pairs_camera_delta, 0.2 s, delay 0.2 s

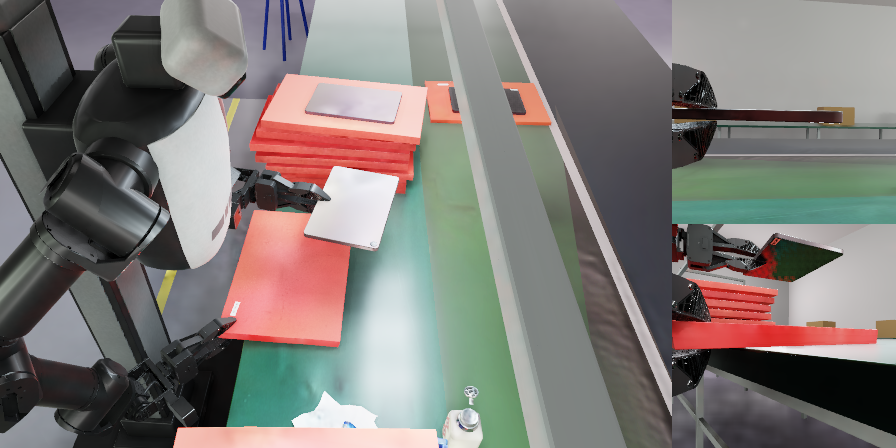R -234 228 1223, 71 -48 51, 0 73 68, 21. L -24 -53 1253, 97 19 -18, -1 73 69, 10. Camera 1013, 0 -73 -68

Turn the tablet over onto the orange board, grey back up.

R: position x=+0 y=+0 z=+0 grip=-21 | L: position x=-6 y=+4 z=+0 rotation rx=+0.4 ry=-0.4 rz=+0.5 grip=-10
